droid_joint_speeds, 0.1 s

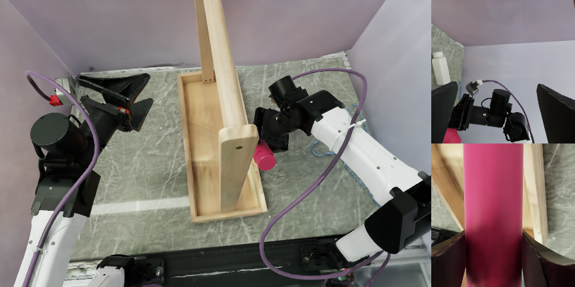R joints 22 101 88 -59 -16 39, 312 -101 166, 17 37 -91, -20 -89 -40, 53. L joints -8 66 64 -1 18 -79, 366 167 402, 90 -44 -5, -3 -18 98, 86. Camera 46 33 833, 40 -2 -92, -8 -100 -2

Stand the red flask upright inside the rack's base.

[0.09, 0.36, 0.39, -0.33, -0.17, 0.39, 0.85, 0.20, -0.26, -0.22, -0.28, -0.09, 0.50, 0.00]
